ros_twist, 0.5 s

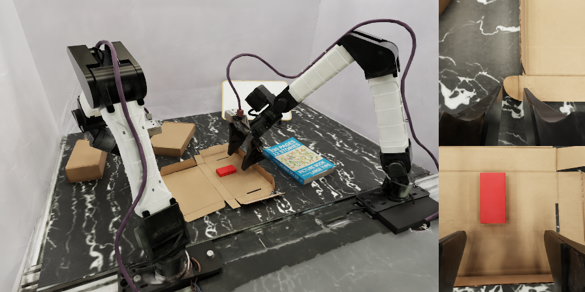R 303 26 40, -5 82 -57, 100 9 4, 87. L 347 294 34, 12 -76 -64, -99 -12 -4, 21. Camera -352 336 506, 80 -31 -51, -36 -93 0

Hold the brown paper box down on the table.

right_twist: {linear: {x: 0.001, y: 0.000, z: 0.000}, angular: {x: 0.00, y: 0.00, z: 0.00}}
right_gripper: {position: 0.089}
left_twist: {linear: {x: -0.009, y: -0.002, z: 0.001}, angular: {x: 0.01, y: 0.01, z: 0.00}}
left_gripper: {position: 0.000}
